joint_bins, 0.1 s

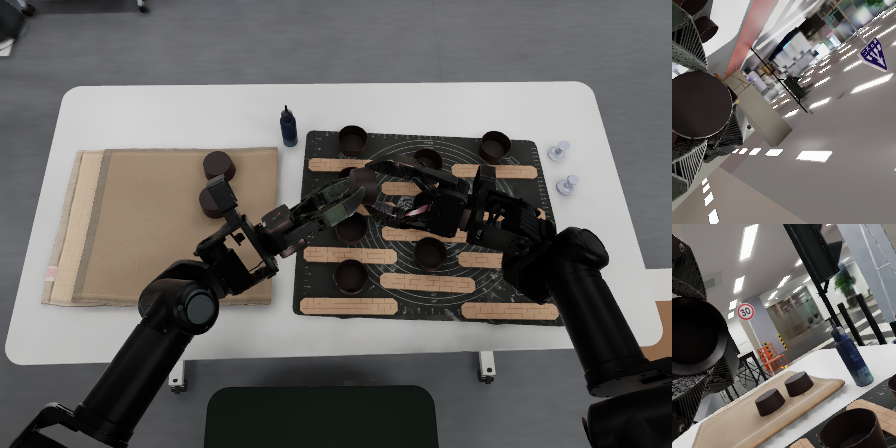R joints -25 -30 24 -61 -157 62 -25, 496 -67 183, 35 93 -9, -47 9 -88, 62. L joints -14 19 -31 -84 66 14 -37, 488 -59 188, 47 -86 19, -65 -19 74, 58. Camera 152 -1 854, 38 -3 -93, -2 -100 2

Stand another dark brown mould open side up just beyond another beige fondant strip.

127 128 129 131 128 132 129 141 128 128 128 127 128 128 128 218
